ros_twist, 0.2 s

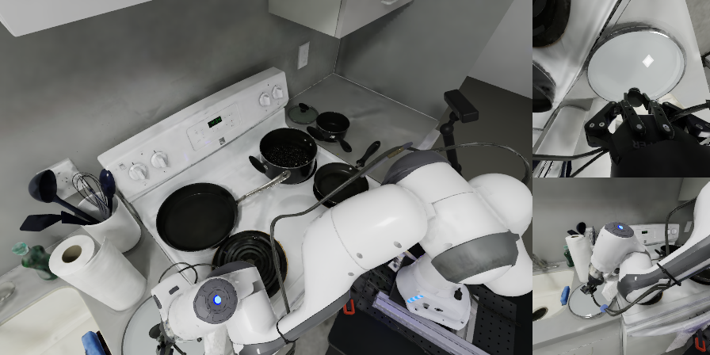R 544 557 75, 44 25 -86, -51 86 -1, 37. Camera 258 527 832, 35 -53 -77, -83 -56 0

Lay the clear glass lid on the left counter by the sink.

twist: {linear: {x: 0.002, y: 0.000, z: 0.007}, angular: {x: 0.00, y: 0.00, z: 0.00}}
gripper: {position: 0.000}
